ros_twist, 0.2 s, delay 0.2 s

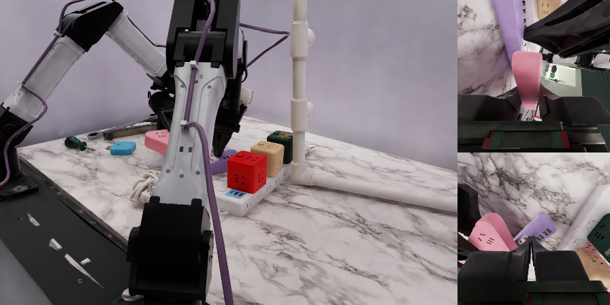R 394 50 49, 24 33 -92, 50 -85 -17, 0. L 328 125 67, -18 -94 -28, -3 -28 96, 31. Camera -208 -612 369, 65 68 -34, 73 -69 0

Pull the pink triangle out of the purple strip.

right_twist: {linear: {x: 0.003, y: 0.003, z: 0.008}, angular: {x: 0.03, y: -0.03, z: 0.00}}
right_gripper: {position: 0.000}
left_twist: {linear: {x: 0.002, y: -0.002, z: 0.018}, angular: {x: -0.01, y: 0.02, z: -0.04}}
left_gripper: {position: 0.000}
